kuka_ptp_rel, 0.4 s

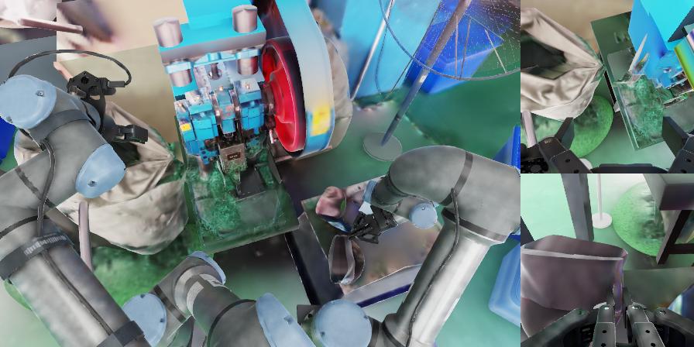R joints -116 -135 -114 -62 125 -147, 350 -375 -75, -22 75 -62, 96 29 0, 10. L joints -44 -53 -112 -85 69 41, 370 288 463, 48 -2 -88, 0 -100 3, 88. Camera -96 -47 1053, 54 1 -84, 2 -100 0

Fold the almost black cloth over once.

R: PTP_REL {A1 -0.45, A2 -0.78, A3 1.02, A4 2.53, A5 -2.19, A6 1.27}
R: GRIP(0.0)
